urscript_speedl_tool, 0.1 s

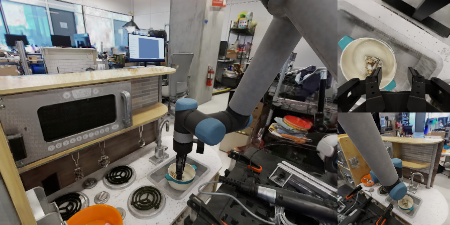R 69 466 535, 0 100 0, -22 0 -98, 46. Camera 572, 2 37 93, 100 -5 0

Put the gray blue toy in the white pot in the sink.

speedl(in_tool([-0.054, 0.051, -0.013, -0.01, -0.01, -0.41]), a=5)
rq_move(118)
